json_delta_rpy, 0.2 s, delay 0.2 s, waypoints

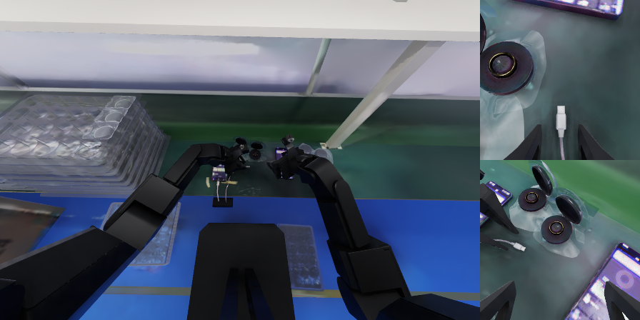R 479 -119 119, 60 41 -68, 57 -82 0, 74. L 501 7 26, 12 -69 -71, -99 -17 0, 30. Base. Camera 218 26 569, 49 0 -87, 1 -100 1

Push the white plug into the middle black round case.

{"right": {"position": {"x": 1.2, "y": -0.7, "z": 0.9}, "rotation": {"roll": 0.1, "pitch": -0.5, "yaw": -0.2}, "grip": 0.75}, "left": {"position": {"x": 0.1, "y": -5.5, "z": -7.8}, "rotation": {"roll": 0.0, "pitch": 0.4, "yaw": 0.3}}, "base": {"forward": -0.2, "left": 0.0, "turn_left": 0.0}}
